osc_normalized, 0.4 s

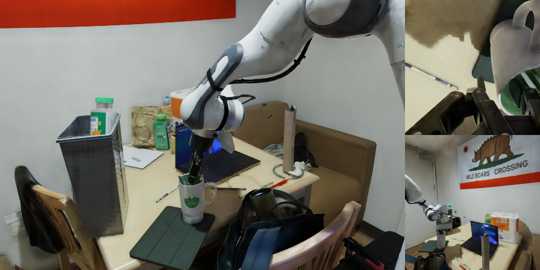R 629 146 148, 16 25 -95, -84 55 1, 35. Camera -93 531 621, 80 -48 -36, -53 -85 -4

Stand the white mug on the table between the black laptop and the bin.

[-0.001, 0.001, 0.000, 0.000, 0.000, 0.000, 0.21]
